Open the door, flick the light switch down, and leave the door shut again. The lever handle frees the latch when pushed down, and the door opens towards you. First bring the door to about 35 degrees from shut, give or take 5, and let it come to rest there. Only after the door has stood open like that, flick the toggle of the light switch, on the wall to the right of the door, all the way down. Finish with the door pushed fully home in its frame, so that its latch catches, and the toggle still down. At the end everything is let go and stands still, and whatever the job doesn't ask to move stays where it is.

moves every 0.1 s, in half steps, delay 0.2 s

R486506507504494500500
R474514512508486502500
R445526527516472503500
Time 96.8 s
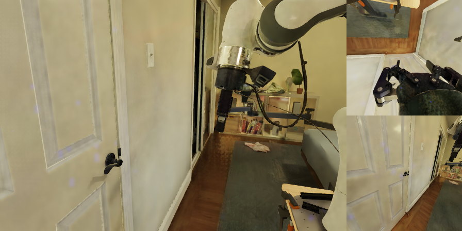C515 R531553393481596478476474406087e661472394

R418538539524460505500
R394548547530450503487
R377556551534444503487
R367560553534440503481
R364560555534440503491
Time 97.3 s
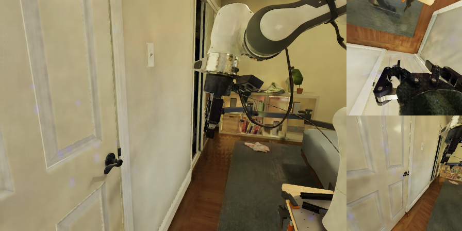C515 R522558398482597486496485401079e651471396

R364558555536438504483
R364556555535438505491
R364554555535438505483
R366554554535438505490
R365554556535438505491
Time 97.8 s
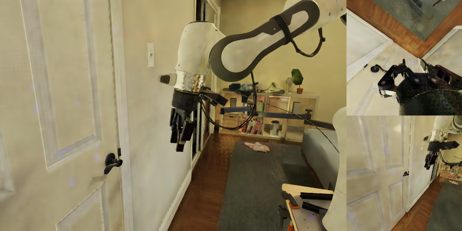C515 R500569408482598502532508406053e627471399

R366554559535438505500
R365554562535438505500
R366556565535438505500
R367554566535440505500
R369554562535442505500
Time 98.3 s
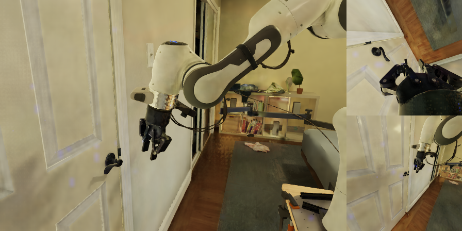C515 R479580417475596515565528429043e606477402

R381546557531448505500
R393540549529454505500
R415528540522464504500
R432518532518472504500
R454508523512482503500
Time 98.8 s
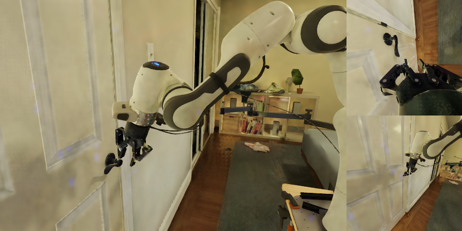C515 R459590427467591523582540460043e590487405

R470500517507488503500
R481496513505492503500
R488494512504494502500
R490494511
R491496509
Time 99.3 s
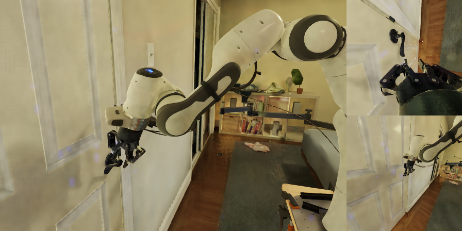C515 R454592429464590525585542469043e585491407

R494498508
R496500505
R496502503
hold
hold
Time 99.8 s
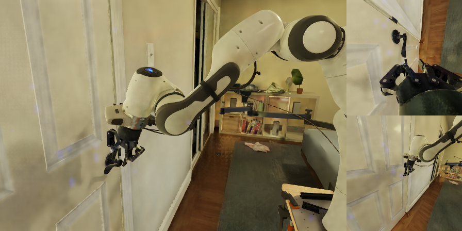C515 R453591430463589525586543471043e585491407

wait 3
R490506511
R479514521
R464530538
R451544548
R447556548
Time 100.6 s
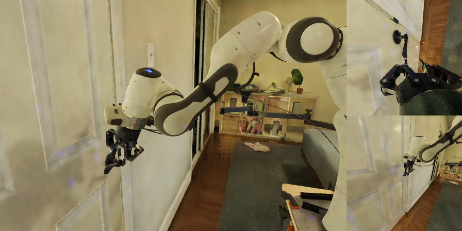C515 R451592432463589526586544472043e584493408

R444564544
R448562531
R454556523
R464542512
R471530504
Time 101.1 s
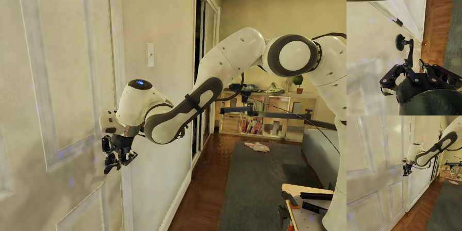C515 R443603442464589527586543472043e576502412

R480516500
R486506496
R492502494497502501460
R496500494497502501460
R499500493497502501460
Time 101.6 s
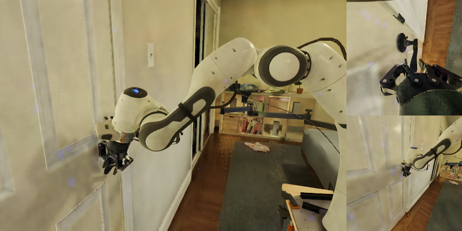C515 R440607443463589527586544473041e572508413

R499502493498502499470
R499506493505502498478
R501510494513502495477
R502520496532502488477
R501530498548502483490
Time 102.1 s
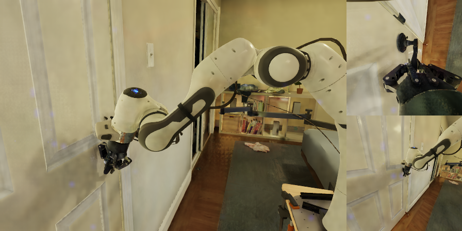C515 R440607443463589528586544473022e571509411

R504536502563502479490
R504540506571502476490
R504540511574502475490
R502540514573502477490
R501536516565502480490
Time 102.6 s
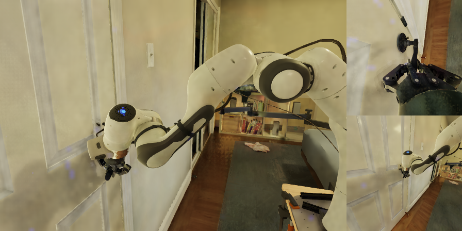C515 R441612444472580554590541487022e567514401

R499532515557502482490
R500526513546502486490
R502522510537502491490
R521516497525506494490
R542514486514510498490
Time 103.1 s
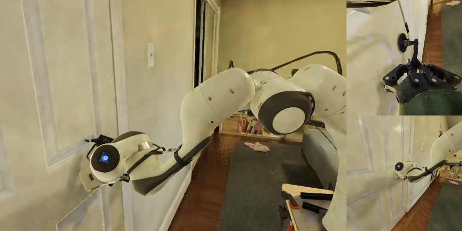C515 R442616447481559579595531500022e563527390

R578506461498516504490
R609504441486522507490
R639498415466526515490
R662492395451530519490
R673488380437530526490
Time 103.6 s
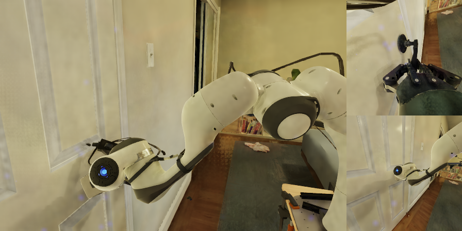C515 R447616445485554583595532496022e564525386

R676486370428528530490
R673482362424526535490
R670478359424526540490
R666476353428526541490
R664474347431526543490
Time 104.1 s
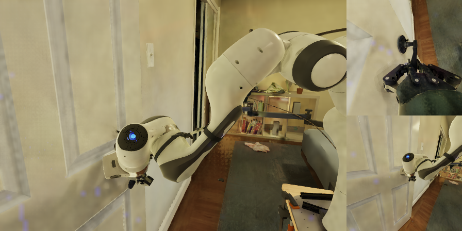C515 R468611431486575565586542470022e578500386

R660478343444528535490
R657480339455528530490
R648486335469526519490
R639492335481526513490
R625492338489524510490
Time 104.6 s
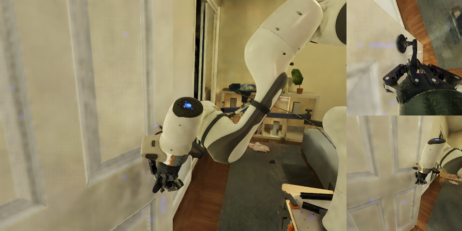C515 R492607412478588542569545443022e600481392

R613488343494524508490
R590486361496522509490
R570482378496518509490
R545480408494514508490
R526478435494510508490
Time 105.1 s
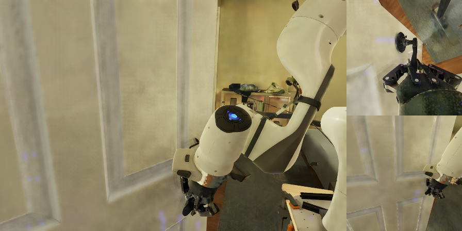C515 R515608387483589542557543431022e612475390

R507478461496506509490
R494476480497504507490
R488476488497502507490
R487476490497502507490
R487476490497502507490
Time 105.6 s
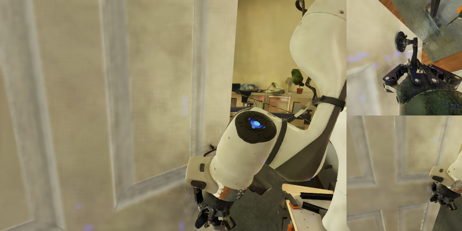C515 R522609378484590542554543428022e614474389

R487476490497502507490
R487476490497502507490
R487476490497502507490
R487476490497502507521
R487476490497502507521
R492460483497502507521
R506448483499504506513
R537424482
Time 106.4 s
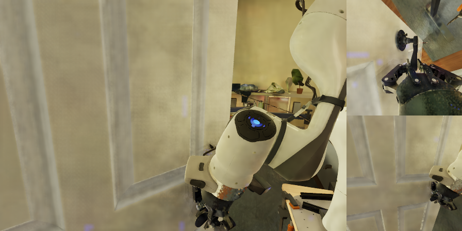C515 R520608377483590541553543427035e615474389

R564402486505504503500
R600378498510502502500
R628366509512500503500
R653364532512500503500
R665366549511500505500
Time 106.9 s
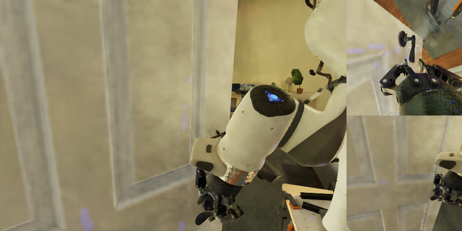C515 R523594371480589542552546428043e625472393

R667372572510498507500
R663378585510496507500
R651384606508494506500
R638388620507492508500
R613394637506490507500
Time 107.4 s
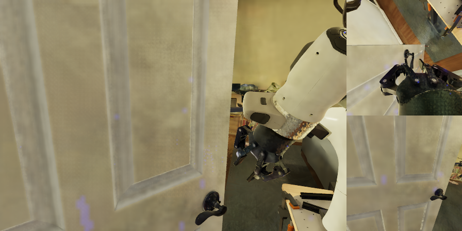C515 R547569378477585548550552431043e655473410

R593400650505488509500
R558406664503486508500
R530414675505486509500
R502424680506486507500
R483432678507486508500
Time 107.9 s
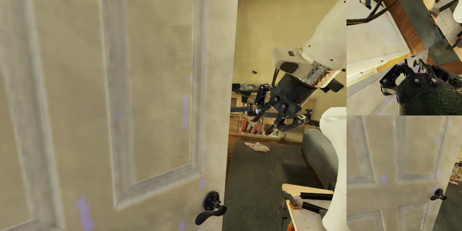C515 R561547400471583548552556435043e684489428

R465438674508486506500
R447438665510486507500
R432438660509486509500
R423440659512486508500
R415444659514488509500
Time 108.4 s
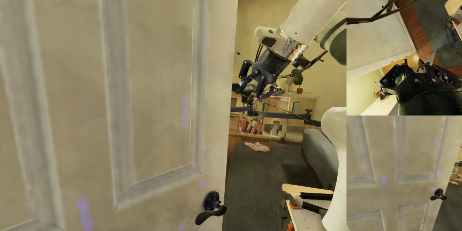C515 R556533432462580547554560441043e695500432

R409446661514488507500
R403448660516490508500
R400448661518490508500
R397450659520490509500
R394450656519490511500
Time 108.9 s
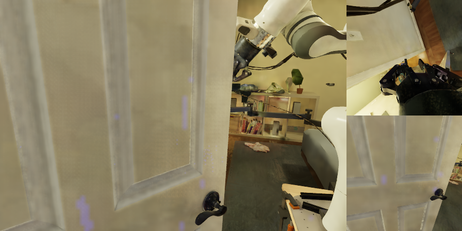C515 R541522460451574547552568448043e690498435

R390450654519490511500
R390450654521488512500
R389450656523488513500e398472547
R391450657522490515500
R391450657522490515500
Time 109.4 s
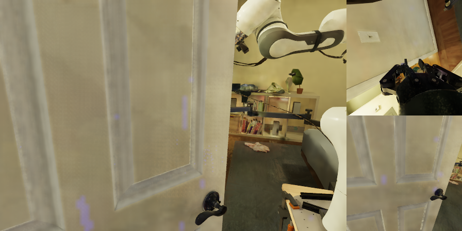C515 R524512489440564549548577457043e678492440

R393450657523490517500
R392448659523490517500
R395450658525492518500
R396452657523492517500
R396454652523492517500
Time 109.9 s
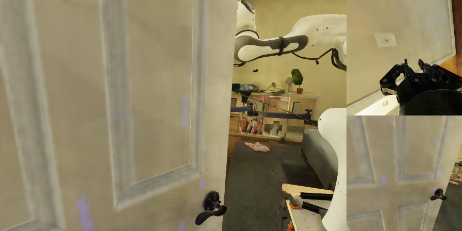C515 R506504517430551550539586467043e660492451

R404460634517492515500
R409470619514492513500
R424484592511494510500
R437494574508494506500
R456498546506496505500
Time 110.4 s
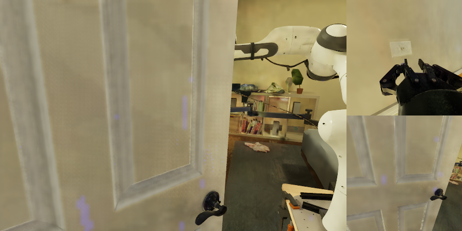C515 R491497543424539552532592476043e642500462

R472496527505496503500
R482496514506498501500
R488494507507498499500
R489496504507498499500
R488498501
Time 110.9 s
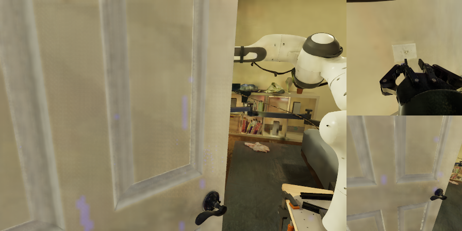C515 R486497550422537551529593478043e633507467

R491500500
R493502501
R496502503
hold
hold
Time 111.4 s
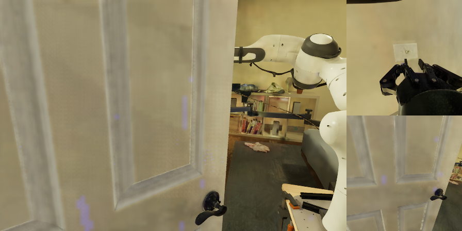C515 R485497550422536552530593480043e632507467

hold
hold
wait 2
R491502514
R481506531
R466514548
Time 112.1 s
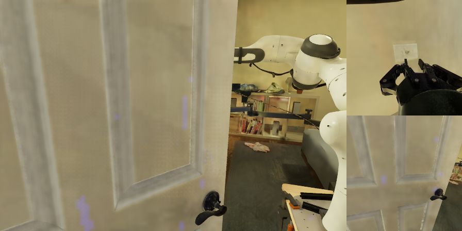C515 R484497551422536552530593481043e631508467

R455520558
R450522556
R451522552
R460516539494500499500
R469510529494502499500
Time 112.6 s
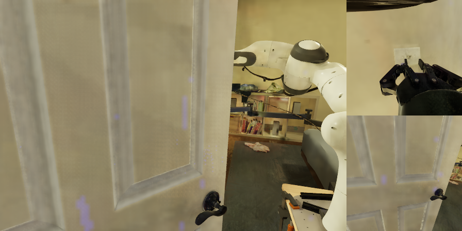C515 R479499558422534552530594483043e623513469

R484502519494502499500
R495498511495502497500
R503496508495502497500
R506496505495500497500
R505498503495500497500
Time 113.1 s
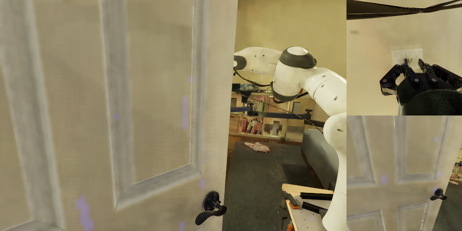C515 R473501562422534552529594482043e614519469

R504498500495500497500
R502498496
R500496496
R500494496
R502494496
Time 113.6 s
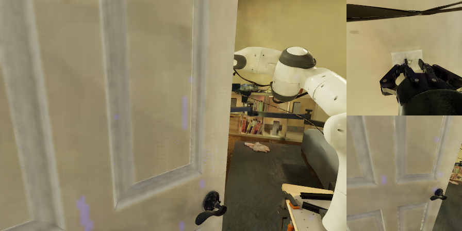C515 R474501563422535552529594481043e613519469

R504494497
R504496497
R503498499
hold
hold
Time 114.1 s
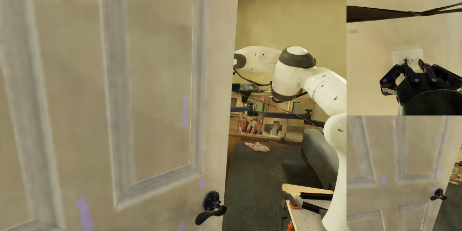C515 R474501563422536552530593480043e613519468

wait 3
R502506501
R500512500
R501524498
R499534497
R498546499
R498552499
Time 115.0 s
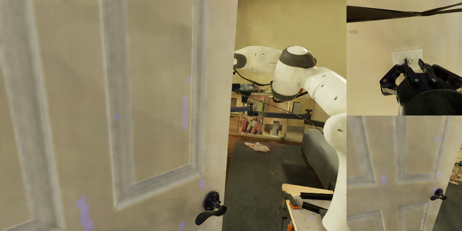C515 R474501563422536552530593480043e613518468

R498552499
R496558498
R496554498
R494542499
R494536499
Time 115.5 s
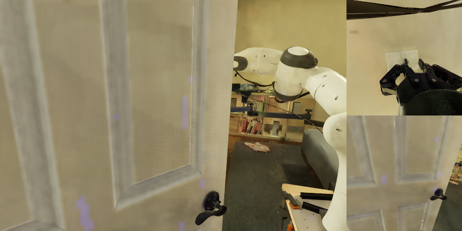C515 R475507563423537552531593480043e615519469

R494536499
R494536499
R494536499
R494534499
R494534499
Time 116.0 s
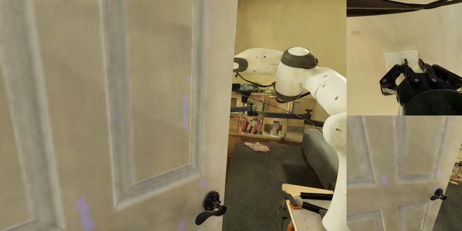C515 R475507563422536552530593480043e616519470

R494534499
R494534499
R507522486
R521508474
R543502445497502496500
R564494420496502494500
R585478385493506490500
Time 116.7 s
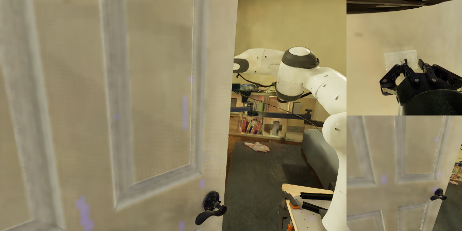C515 R476508561422536552529593479043e621516469

R598468358493510488500
R602470338491516482488
R603482327489520477488
R601490327488522474483
R599496330485522475492
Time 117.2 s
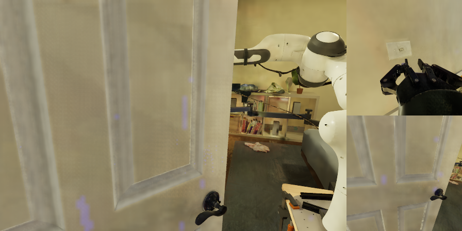C515 R489501542424541551531591473035e639504464

R599498336486524478486
R599494341487524481493e584430382
R597490345488522483487
R598486347488520488493
R600482348491518491486
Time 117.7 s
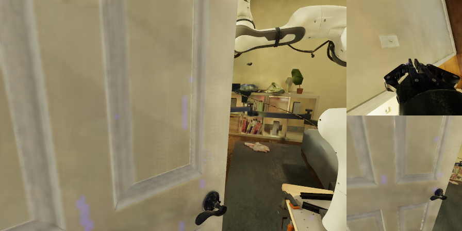C515 R506498510438555555539583460014e658487445

R602478349492516494492
R607476347492514498494
R612474347491512500500
R615476349492512503500e596532459
R615476349494510504500e594536460
